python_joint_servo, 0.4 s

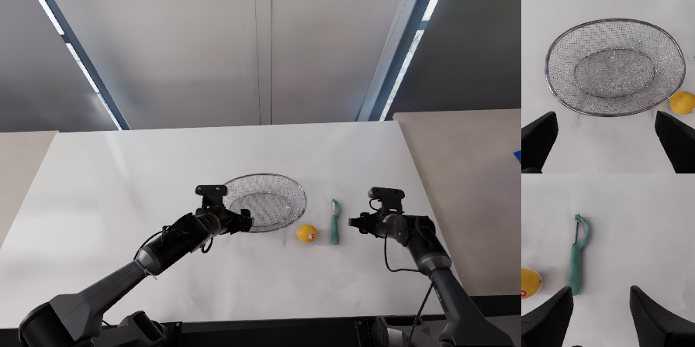R joints 2 66 -39 6 40 1, 266 -285 152, 48 5 -88, -7 -99 -9, 53. L joints -45 73 -52 16 39 -49, 273 102 199, 55 -22 -81, -15 -97 17, 93. Camera -86 7 923, 56 1 -83, -1 -100 -2
right.servo_j([0.029, 1.157, -0.684, 0.104, 0.705, 0.011])
right.gripper.move(0.053)
left.servo_j([-0.788, 1.268, -0.913, 0.275, 0.685, -0.858])
left.gripper.move(0.093)

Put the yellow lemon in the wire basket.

right.servo_j([0.008, 1.251, -0.753, 0.114, 0.748, -0.003])
right.gripper.move(0.052)
left.servo_j([-0.928, 1.482, -1.089, 0.348, 0.767, -1.049])
left.gripper.move(0.092)
